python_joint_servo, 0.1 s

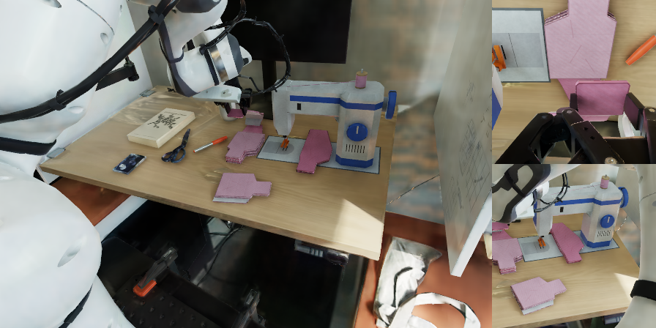R joints 1 45 20 -97 -40 158 33, 711 254 142, 35 8 -93, -22 98 0, 53. Camera -14 -303 610, 64 48 -60, 53 -84 -11
arm.servo_j([0.012, 0.784, 0.348, -1.689, -0.691, 2.759, 0.580])
arm.gripper.move(0.053)

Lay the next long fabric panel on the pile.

arm.servo_j([0.023, 0.763, 0.309, -1.791, -0.712, 2.801, 0.631])
arm.gripper.move(0.035)
